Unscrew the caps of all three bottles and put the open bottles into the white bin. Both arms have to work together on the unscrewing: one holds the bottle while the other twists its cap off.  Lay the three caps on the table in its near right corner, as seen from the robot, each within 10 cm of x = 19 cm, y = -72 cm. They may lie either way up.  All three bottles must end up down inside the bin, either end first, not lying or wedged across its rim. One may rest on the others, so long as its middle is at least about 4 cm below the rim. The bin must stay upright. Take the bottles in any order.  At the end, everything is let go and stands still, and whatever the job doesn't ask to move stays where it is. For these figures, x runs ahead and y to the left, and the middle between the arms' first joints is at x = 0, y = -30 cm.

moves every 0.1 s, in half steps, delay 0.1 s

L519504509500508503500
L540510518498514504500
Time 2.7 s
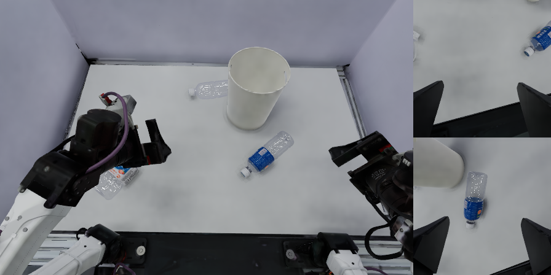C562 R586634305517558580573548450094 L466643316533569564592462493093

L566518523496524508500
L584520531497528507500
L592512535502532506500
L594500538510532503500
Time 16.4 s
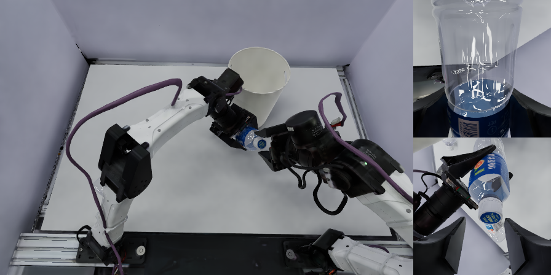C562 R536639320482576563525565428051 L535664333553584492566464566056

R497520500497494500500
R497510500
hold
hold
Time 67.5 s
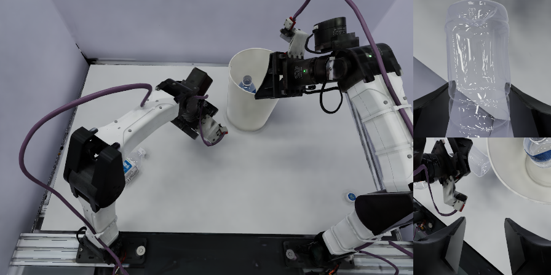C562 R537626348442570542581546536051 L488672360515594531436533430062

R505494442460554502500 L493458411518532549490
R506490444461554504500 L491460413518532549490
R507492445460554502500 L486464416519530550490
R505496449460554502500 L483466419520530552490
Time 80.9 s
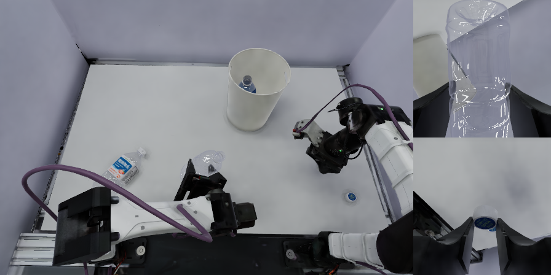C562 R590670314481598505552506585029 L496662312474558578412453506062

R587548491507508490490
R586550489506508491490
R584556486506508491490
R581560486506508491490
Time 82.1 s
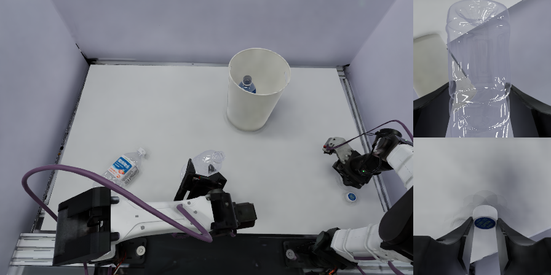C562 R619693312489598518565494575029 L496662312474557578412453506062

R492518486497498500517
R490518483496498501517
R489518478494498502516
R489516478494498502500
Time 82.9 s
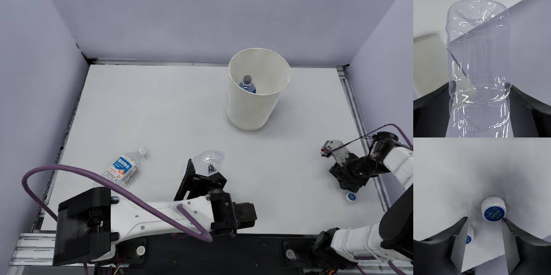C562 R618696311489598517565494576044 L496662312474557578412453506062

R499454496
R471446504505498506511
R445440516511496515511
R426442527517494520508
R406456531518492529500
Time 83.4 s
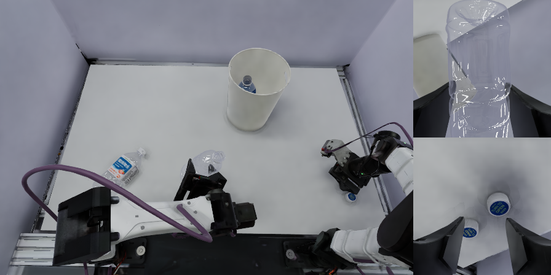C562 R615692311486597518563494577054 L496662312474557578412453506062

R400466528519494533500
R394474525519496536500
R389478517518496539500
R385482512518494541500
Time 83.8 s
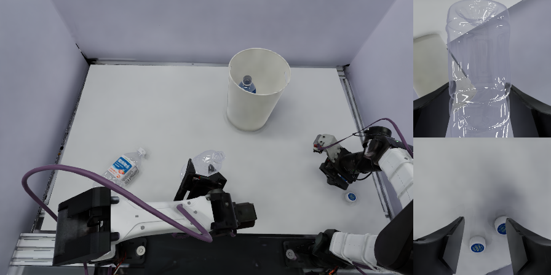C562 R602688314474593525559495581055 L496662312474557578412453506062

R391480517518496541500
R392476522519494540500
R390470523521494542500
R395468519519494540500
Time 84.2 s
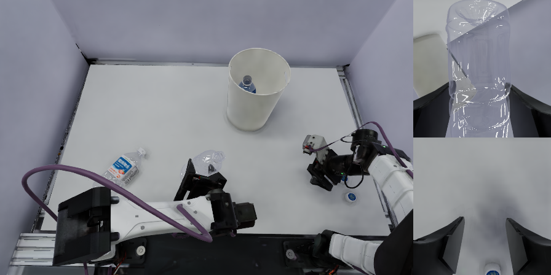C562 R587687314458586529555499584055 L496662312474557578412453506062

R397462518521494542500
R395458519522492544500
R401458517521492542500
R399450517519490543500
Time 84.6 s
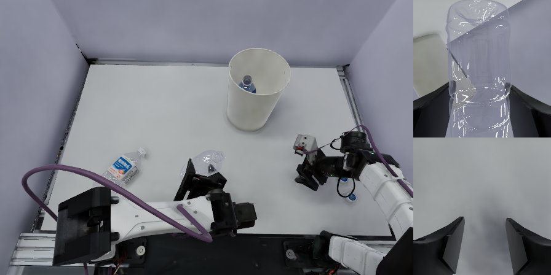C562 R576685315446578532551500586055 L496662312474557578412453506062

R399444517519490543500
R403442516518490541500
R403438513518488541500
R404432510518486541500
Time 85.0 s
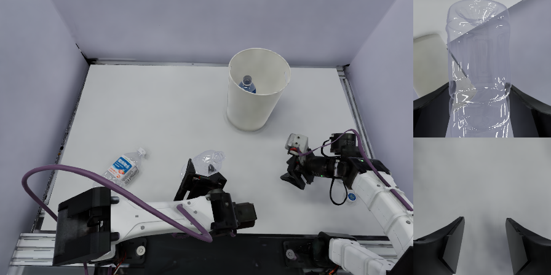C562 R561680316432564535545500589055 L496662312474557578412453506062

R405432509517484540500
R393420506518482546500
R384410503519478550500
R377398498520476555500
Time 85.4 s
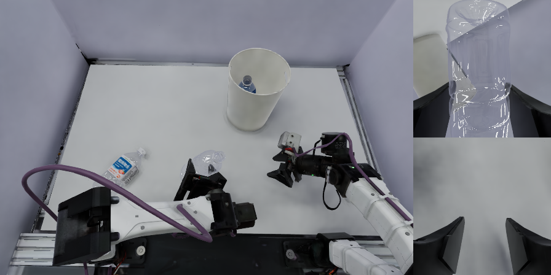C562 R548673316420551533538500592055 L496662312474557578412453506062

R379388497520474558500
R391380493520476558500
R402374487521476559500
R415370478521474559500
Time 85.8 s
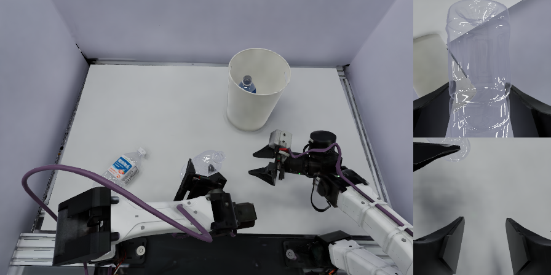C562 R532663315408529526528501596055 L496662312474557578412453506062

R424364471522474558500
R418368466522472554500
R407372461521472549500
R422402470516480535500
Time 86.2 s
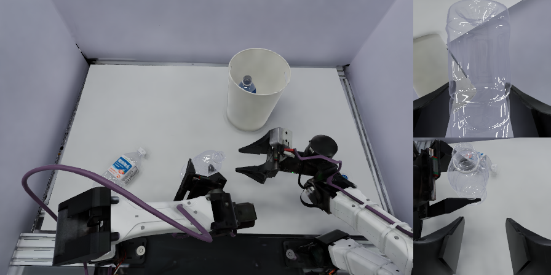C562 R520649311401504516516498599055 L496662312474557578412453506062

R446428487510492525500
R469442508510502517500
R475450516508506514500
R473456517505506511500
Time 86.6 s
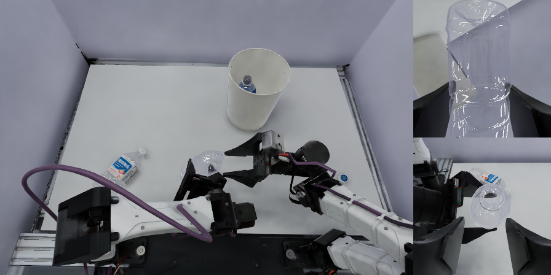C562 R512644307400495507508497600055 L496662312474557578412453506062

R472454516507504510500
R473452517507504510500
R480456517507504510500
R485460516506504508500
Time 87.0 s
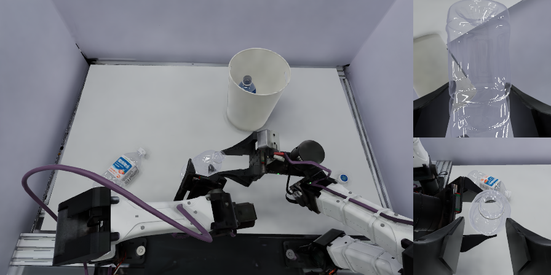C562 R509643307400494508508497600055 L496662312474557578412453506062

R488460514506504508500
R489460513507504510500
R489460513507504510500
R488462511506504508500
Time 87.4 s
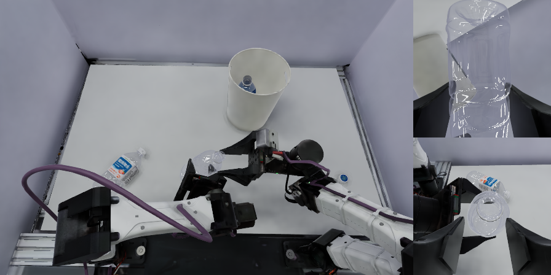C562 R508643307401494508509497600055 L496662312474557578412453506062

R490464510506502508500
R495474506505502506500
R498488504
hold
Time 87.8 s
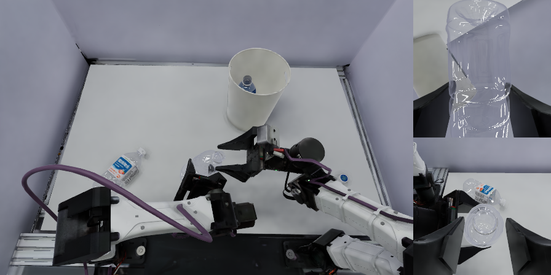C562 R507638309401490509510494599055 L496662312474557578412453506062

hold
R502504499
R502504499
R500504497
R500504497
R502504499
R502504499
R502504499
R500504497
R493502497
R483502497
R483502497
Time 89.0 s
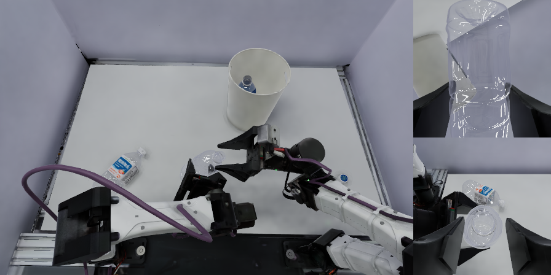C562 R507638309401490509510494599055 L496662312474557578412453506062

R488500501
R497496507502502499460
R499494508503504500460
R497494507503502500460
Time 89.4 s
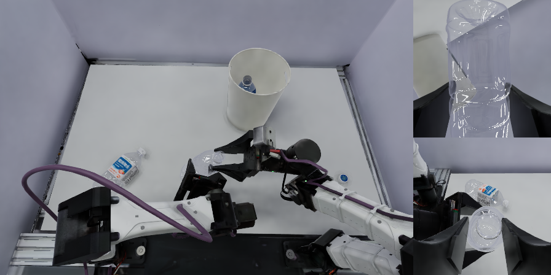C562 R505639308401490509510495599034 L496662312474557578412453506062

R498494501502500499477
R498494501502498499477
R498496501502498499477
R500496500
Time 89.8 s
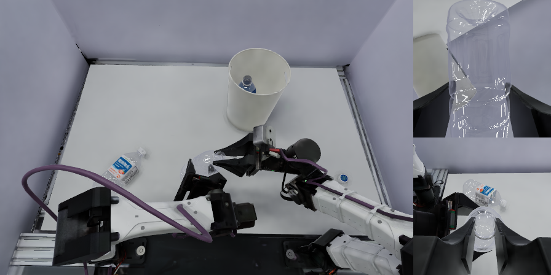C562 R505638309401490510510495599024 L496662312475557578412453506062

R500496500
R500496500 L500502500498500501533
R500496500 L500502500498500501533
L500502500498500501530
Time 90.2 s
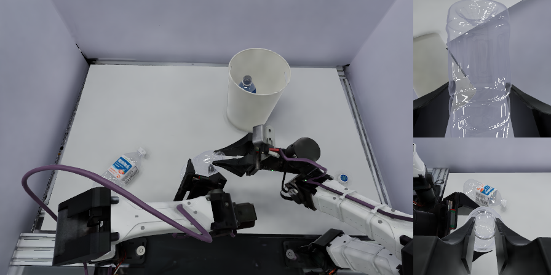C562 R505638309401491509510495599024 L496662312475557578412454505077

hold
hold
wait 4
L509488481
L513474463
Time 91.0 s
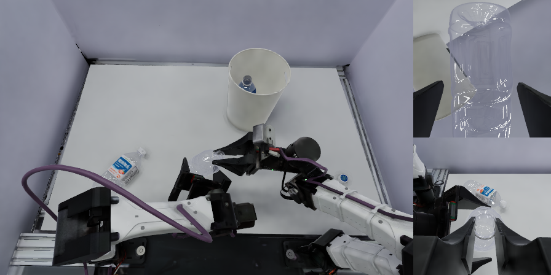C562 R505638309401491509510494599024 L495661312474557578412453506093

R501492514497504500490 L510464439498496497500
R500480530497508500490 L507462421496492491500
R499474536496510498490 L494476423494486492500
R504460554492516499490 L464496437492478489500
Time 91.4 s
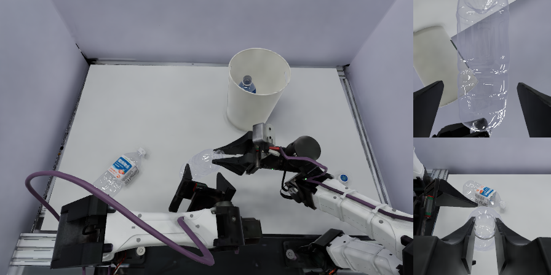C562 R505636309401490509510494599024 L498656303477558578411455508093

R511456569485524496490 L442514448489472485500
R517450581479530495490 L426526452486468481500
R513466565481524494490 L436522463488472484500
R519468560476526495490 L434520471489472481500
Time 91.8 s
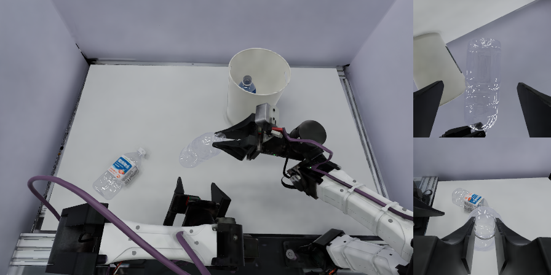C562 R505628316402490515516494599024 L493656297474561575409458503093

R525468558474526494490 L435520478490470480500
R532454568472532496490 L425528478489468478500
R527458554478526496490 L443522482491472481500
R530460552476528498490 L449520488492472479500
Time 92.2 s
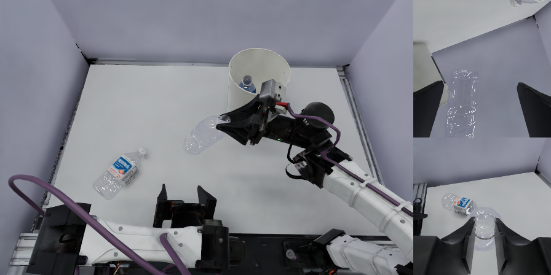C562 R508619326404493528528500596024 L482659293470567568406466492093

R535464551473528497490 L452522495492470479500
R542450561470532497490 L442526498492466479500
R534458550477528499490 L456520500493470480500
R535464551476528498490 L460520502494470477500
